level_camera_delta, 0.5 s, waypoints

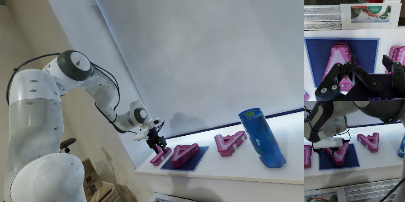R -101 326 849, 0 100 0, -71 0 70, 66. Camera 421, -1 2 100, 89 45 0

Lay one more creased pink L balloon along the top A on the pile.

R423484600499504500499
